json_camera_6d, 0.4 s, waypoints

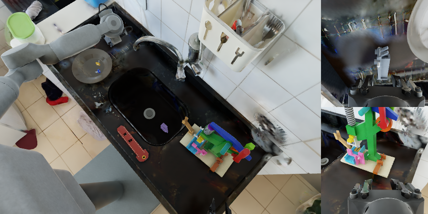R 210 340 682, 21 -40 89, 95 28 -10, 44. L -298 -398 1057, -31 -20 93, -85 50 -18, 43. Camera 1080, 0 -34 -94
{"right": {"position": [0.210, 0.340, 0.682], "rotation": [0.211, -0.874, -0.438, 0.955, 0.281, -0.099], "gripper": 0.044}, "left": {"position": [-0.298, -0.398, 1.057], "rotation": [0.431, 0.843, 0.321, -0.847, 0.501, -0.177], "gripper": 0.043}}

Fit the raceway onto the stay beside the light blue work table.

{"right": {"position": [0.210, 0.340, 0.682], "rotation": [0.211, -0.873, -0.439, 0.955, 0.281, -0.099], "gripper": 0.045}, "left": {"position": [-0.301, -0.390, 1.083], "rotation": [0.434, 0.843, 0.318, -0.845, 0.503, -0.181], "gripper": 0.046}}
